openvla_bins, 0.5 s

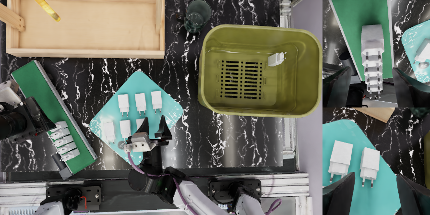R -24 40 631, -8 -97 22, 93 -15 -35, 56. L -361 63 571, -5 -11 99, 92 -40 0, 56. Camera 741, 4 -1 -100

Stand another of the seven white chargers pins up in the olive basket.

111 148 149 132 99 128 165 128 128 128 128 128 128 165
